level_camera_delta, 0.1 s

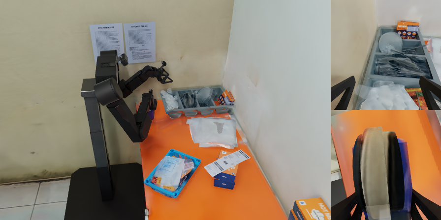R -112 1198 1772, 5 88 48, 99 2 -14, 62. L 29 1009 1894, 87 44 22, 24 0 -97, 98. Camera 1262, 0 56 83, 100 0 0

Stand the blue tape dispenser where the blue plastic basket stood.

R505495499501500499460 L500500500500500500502
